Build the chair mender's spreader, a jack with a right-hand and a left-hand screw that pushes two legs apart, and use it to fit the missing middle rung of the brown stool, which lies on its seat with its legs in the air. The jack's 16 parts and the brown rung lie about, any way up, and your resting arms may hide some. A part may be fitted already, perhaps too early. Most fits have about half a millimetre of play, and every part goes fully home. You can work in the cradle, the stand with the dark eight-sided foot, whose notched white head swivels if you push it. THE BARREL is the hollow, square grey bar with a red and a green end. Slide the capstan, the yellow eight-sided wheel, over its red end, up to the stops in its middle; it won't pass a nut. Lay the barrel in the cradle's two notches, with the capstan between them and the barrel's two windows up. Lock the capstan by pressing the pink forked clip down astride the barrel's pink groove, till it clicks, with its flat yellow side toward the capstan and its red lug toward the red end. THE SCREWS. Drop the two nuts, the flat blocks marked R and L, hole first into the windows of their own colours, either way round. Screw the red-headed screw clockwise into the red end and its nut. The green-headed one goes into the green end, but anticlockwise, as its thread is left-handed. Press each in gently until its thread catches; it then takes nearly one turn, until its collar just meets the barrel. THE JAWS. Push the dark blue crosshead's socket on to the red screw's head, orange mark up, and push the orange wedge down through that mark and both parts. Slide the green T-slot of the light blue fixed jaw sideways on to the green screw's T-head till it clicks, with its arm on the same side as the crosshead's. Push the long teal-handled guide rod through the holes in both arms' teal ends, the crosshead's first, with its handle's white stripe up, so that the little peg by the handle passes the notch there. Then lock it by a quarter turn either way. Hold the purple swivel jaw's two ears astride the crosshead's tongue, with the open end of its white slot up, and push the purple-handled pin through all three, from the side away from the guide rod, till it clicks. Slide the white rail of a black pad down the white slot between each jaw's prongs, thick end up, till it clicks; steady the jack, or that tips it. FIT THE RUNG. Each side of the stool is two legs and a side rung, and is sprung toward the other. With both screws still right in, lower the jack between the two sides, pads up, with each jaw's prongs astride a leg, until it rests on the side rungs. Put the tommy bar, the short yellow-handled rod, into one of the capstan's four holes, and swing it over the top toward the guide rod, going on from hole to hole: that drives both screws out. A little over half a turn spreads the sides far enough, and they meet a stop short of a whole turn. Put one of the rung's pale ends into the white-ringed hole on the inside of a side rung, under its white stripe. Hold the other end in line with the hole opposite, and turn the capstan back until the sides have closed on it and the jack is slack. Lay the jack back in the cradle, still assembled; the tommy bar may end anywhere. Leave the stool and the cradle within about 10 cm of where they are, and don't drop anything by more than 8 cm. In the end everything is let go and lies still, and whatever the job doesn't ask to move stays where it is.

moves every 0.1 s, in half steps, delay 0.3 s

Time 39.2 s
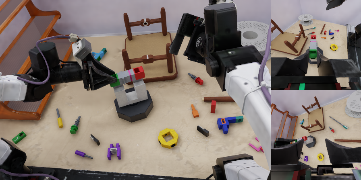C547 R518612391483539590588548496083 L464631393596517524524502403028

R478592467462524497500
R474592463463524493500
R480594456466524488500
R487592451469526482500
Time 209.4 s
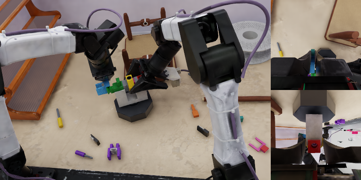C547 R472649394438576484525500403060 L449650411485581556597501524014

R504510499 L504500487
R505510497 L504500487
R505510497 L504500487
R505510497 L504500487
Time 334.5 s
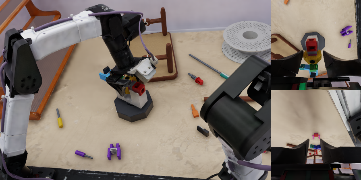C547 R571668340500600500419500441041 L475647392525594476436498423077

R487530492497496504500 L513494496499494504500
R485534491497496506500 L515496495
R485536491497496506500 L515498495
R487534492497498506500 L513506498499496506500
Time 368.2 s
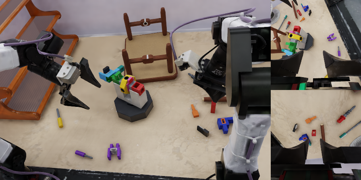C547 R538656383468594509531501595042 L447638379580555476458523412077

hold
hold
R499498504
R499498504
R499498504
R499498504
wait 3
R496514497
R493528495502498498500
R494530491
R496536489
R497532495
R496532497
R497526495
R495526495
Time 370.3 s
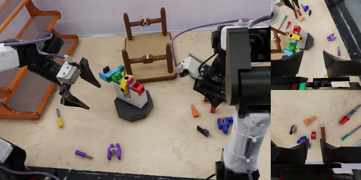C547 R538662383468594511531499595042 L447638379580555476458523412077

R496522491
R496516491
R496512491
R496512489
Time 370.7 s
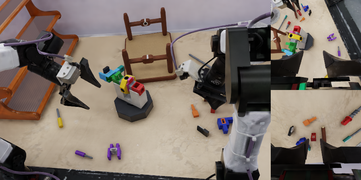C547 R538665383468594511531499595042 L447638379580555476458523412077

R496510489
R497506493
hold
hold
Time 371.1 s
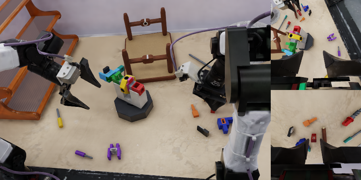C547 R537666382468594510530500595042 L447638379580555476458523412077

hold
R502500498500502498466
R502500498500502498466
R502500498500500498476
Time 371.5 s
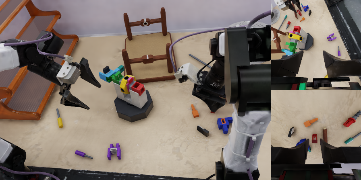C547 R537667382468594510530500595042 L447638379580555476458523412077

R502498500500500500490
R502498500500500500490
R502498500500500500490
R500484500
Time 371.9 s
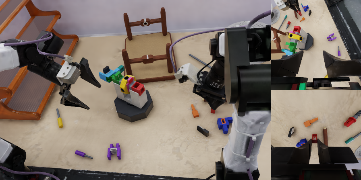C547 R537667382468594510530500595020 L447638379580555476458523412077

R500468500
R500454502
R501440506
R501446508
R499456504
R498468500
R500474502
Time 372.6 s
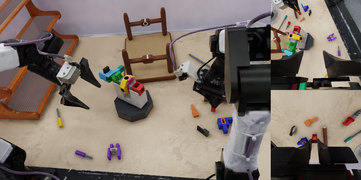C547 R537664382468595509530501595020 L447638379580555476458523412077

R499474506506500501490
R501474508508500499490
R501476508508500499490
R501482508
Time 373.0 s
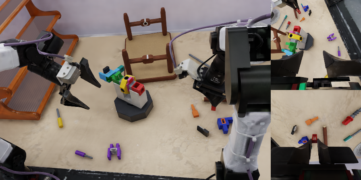C547 R537663381468595508530502595020 L447638379580555476458523412077

R499492504
hold
R498504500
R498504500
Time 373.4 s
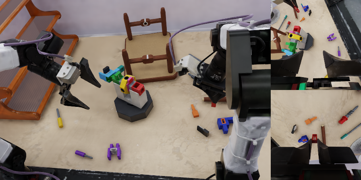C547 R537659382469594512530498595020 L447638379580555476458523412077

R500504500
R500504500
R498504500
R498504500
R500504500
R500504500
R498504500
R498504500
R500504500
R500504500
R500504498
R500504498
hold
R465478522496506499490
R432450547495514495490
R401424563497520493490
R393410562497526493490
R395412538495534493490
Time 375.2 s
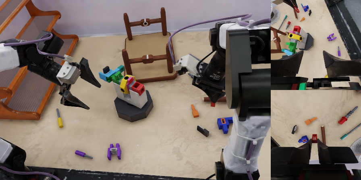C547 R535658384469594511531499595020 L447638379580555476458523412077

R398416524491538494490
R409432506491536494490
R421442498492534497490
R434450492495530495490
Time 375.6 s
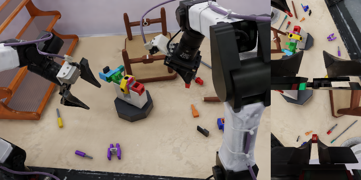C547 R516645395470594514536497593020 L447638379580555476458523412077

R456462494495526495490
R450464493499524496490
R447466490498522498490
R437462488500522498490
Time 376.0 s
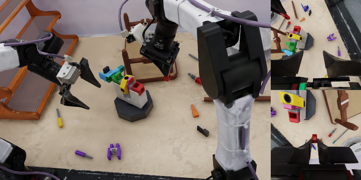C547 R501636396472595515546500589020 L447638379580555476458523412077

R444464494502518500490
R455478492504518501490
R465490492502518500490
R467496492504516499490
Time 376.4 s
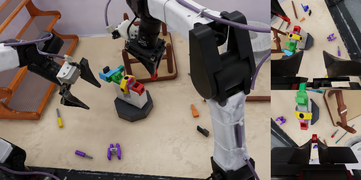C547 R490632394473595516552501586020 L447638379580555476458523412077

R468496496504514501490
R473496503506512501490
R478498510508512501490
R479496512508510501490
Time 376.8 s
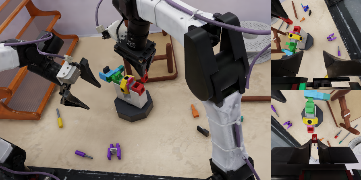C547 R484630391473595516556502583020 L447638379580555476458523412077

R479496512510508502490
R479496512510508502490
R479496512510506502490
R485496514508506499490
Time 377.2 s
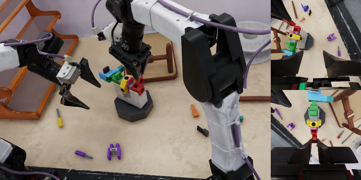C547 R480631389473595516559503580020 L447638379580555476458523412077

R493496515508504499490
R497496518508504499490
R499492518510504500490
R499490518510504502490
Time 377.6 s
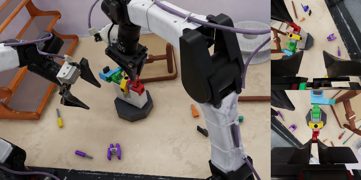C547 R478631389473595516561503580020 L447638379580555476458523412077

R499490516510504502490
R497492514508502501490
R500492510506502501490
R501494506
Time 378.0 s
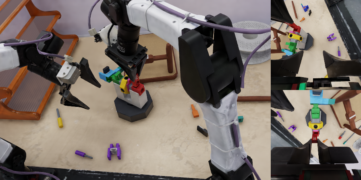C547 R477631389474595517561503579020 L447638379580555476458523412077

R499494504
R500494502
R500494500
R500494500
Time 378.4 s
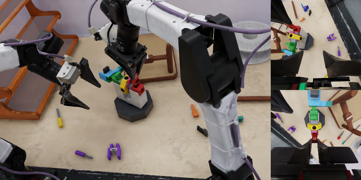C547 R477631391474594520562501578020 L447638379580555476458523412077

R500494500
R500494500
R500496498
hold
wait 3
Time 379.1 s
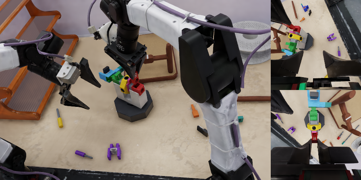C547 R477631391473594521562500578020 L447638379580555476458523412077

hold
R501504496500498498490
R501508496500494498490
R501512496
R499516496
R501516496
R499510496
R498506498
R498504498
R499504496
R499504496
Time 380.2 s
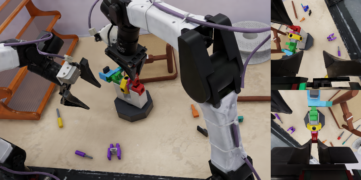C547 R477632391474594520562501578020 L447638379580555476458523412077

R501504496
hold
hold
hold
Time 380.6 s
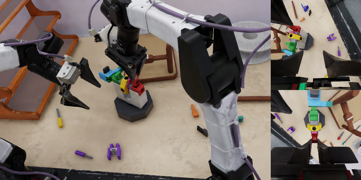C547 R477633391474594520561500579020 L447638379580555476458523412077

hold
hold
hold
R502502500
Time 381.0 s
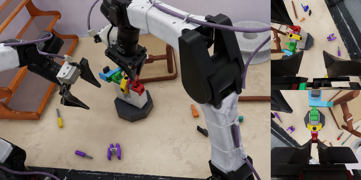C547 R477633391473594520560500580020 L447638379580555476458523412077

R504502503
R504504503
R502506502
R504504503
R502502502
R501500504
R501500504
R502500502
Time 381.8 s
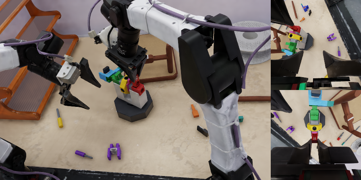C547 R477633391474594520560500580020 L447638379580555476458523412077

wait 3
R502502502
R502504502
R502506502
R500508500
R500510500
R502510500
R502508500
R502508500
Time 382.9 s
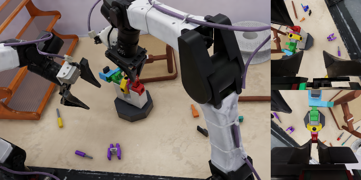C547 R477634391474594520560500580020 L447638379580555476458523412077

R502504500
hold
hold
hold
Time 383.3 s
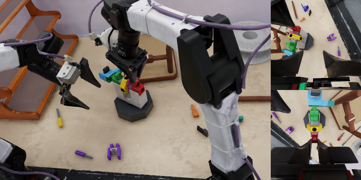C547 R477635391474594520560500580020 L447638379580555476458523412077

R502502500
R502506500
R500508502
R500510502
R500510502
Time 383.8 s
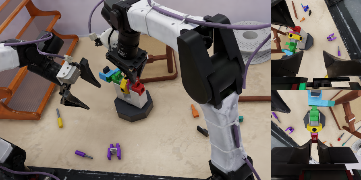C547 R477636391474594520560500580020 L447638379580555476458523412077

R502512500
R500512500
R500510500
R500508502
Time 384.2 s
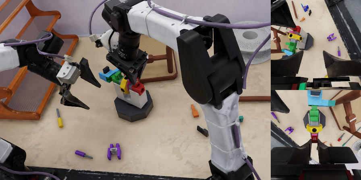C547 R477637391474594520560500580020 L447638379580555476458523412077

R500508502
R500508502
R500510500
R500510500
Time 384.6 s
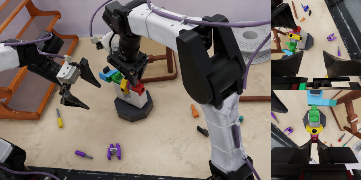C547 R477639391474594520560500580020 L447638379580555476458523412077

R500510500
R500506502
R500506502
R500506502
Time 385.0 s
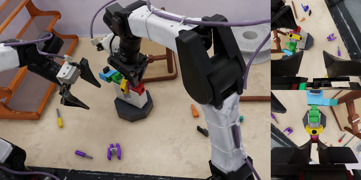C547 R477640391474594520560500580020 L447638379580555476458523412077

R500506502
R500506502
R500506502
R500506502
R500506500
R500506500
R500506500
R500506500
R500506500500502500518
R500506500500502500518
R500504500500502500516
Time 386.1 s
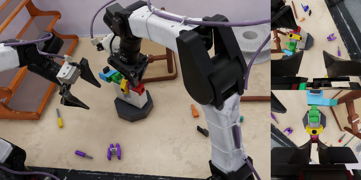C547 R477640391473594520560499580020 L447638379580555476458523412077

hold
hold
hold
hold
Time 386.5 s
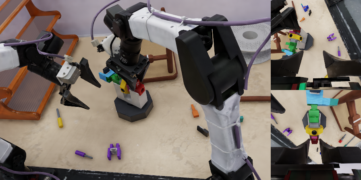C547 R477641391473594521560499580036 L447638379580555476458523412077

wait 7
R500480500
R500464500
R498450498
R499448494498498498500
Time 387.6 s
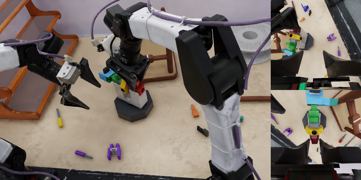C547 R477641391473594521560500580036 L447638379580555476458523412077

R529464499494508497500
R557478509492518497500
R576494516491524494500
R589504523492526497500
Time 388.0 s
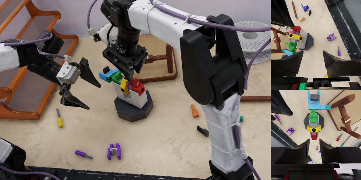C547 R476631392471593524560498580036 L447638379580555476458523412077

R585508522496522499500
R585512524500518500500
R561512511500510500500
R556512514504506503500
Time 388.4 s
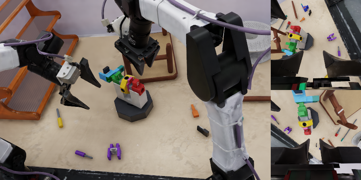C547 R487630396476594524570500572036 L447638379580555476458523412077

R557516521506504503500
R571524525506506503500
R555516522506504503500
R551520524506502503500
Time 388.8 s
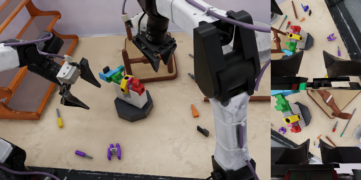C547 R499632399480595524577500564036 L447638379580555476458523412077

R548524525505500505500
R560534527505502505500
R549528521
R548536525504500503500
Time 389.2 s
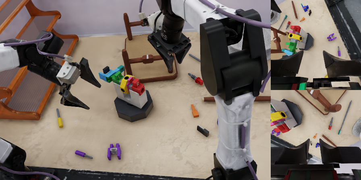C547 R510636402482595526582500558036 L447638379580555476458523412077

R544542528503498505500
R553556532503500505500
R544554524
R540568526497500504500
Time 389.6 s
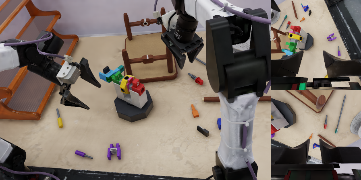C547 R519638406483594529585499553036 L447638379580555476458523412077

R533574529497498504500
R539580532499500504500
R534572523
R521568520
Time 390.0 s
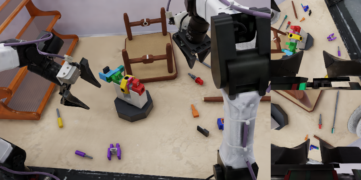C547 R528643409484594531587499549036 L447638379580555476458523412077

R505560519501494504500
R499562518501494504500
R500562512499496504500
R501556508
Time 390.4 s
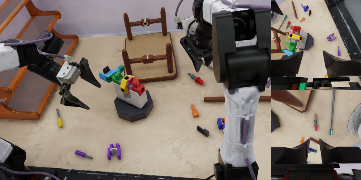C547 R533651413485594531589499546036 L447638379580555476458523412077

R501548508
R501544508
R499546504
R500548502495496503500
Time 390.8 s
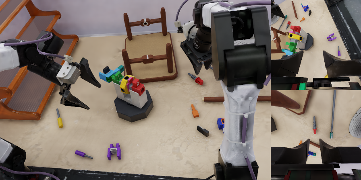C547 R534656414485594531589499546036 L447638379580555476458523412077

R498546500495496503500
R498540500495496503500
R498532498497496504500
R499528496
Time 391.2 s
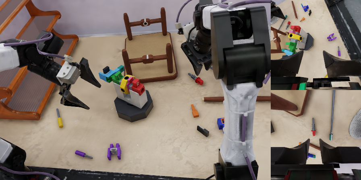C547 R534659416485594532589499546036 L447638379580555476458523412077

R499528494497496504500
R497528493495496503500
R495526493495496503500
R495524493497496504500
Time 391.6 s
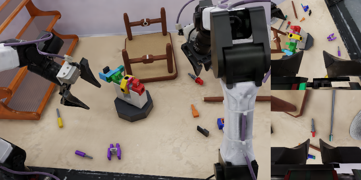C547 R535660417485594532589499546036 L447638379580555476458523412077

R497518495
R498508498
R499500504
R499496504
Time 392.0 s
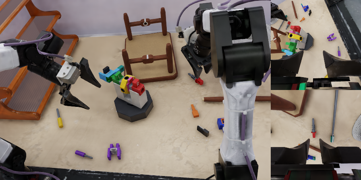C547 R534663416484594530589500546036 L447638379580555476458523412077

hold
hold
hold
R501512496504498503500
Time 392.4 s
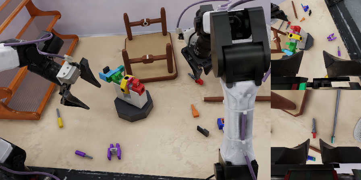C547 R534664416483594531588501547036 L447638379580555476458523412077

R499526492508498503500
R500528490508498503500
R501522496506498501500
R500504512510498502500
R499502516510500502500
R499506508506500501500
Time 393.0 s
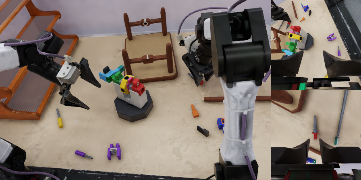C547 R534670412481594529588503548036 L447638379580555476458523412077

R500510502
R500514500
R500518498
R500522498
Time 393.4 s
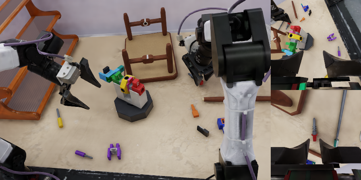C547 R534671414481593533588501548036 L447638379580555476458523412077

R500520498
R498516498
R498510498
R498506498
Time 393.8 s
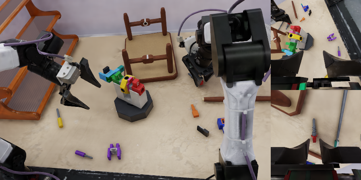C547 R534672415481592533588501548036 L447638379580555476458523412077

R499506496
R499506496
R499506496
R500502498
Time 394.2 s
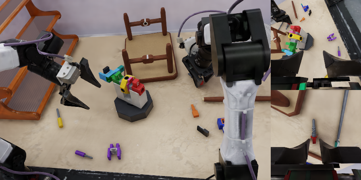C547 R534673415481592534588501548036 L447638379580555476458523412077

R500502498
hold
R500502498500500500464
R500502498500500500464
R499502496500500500476
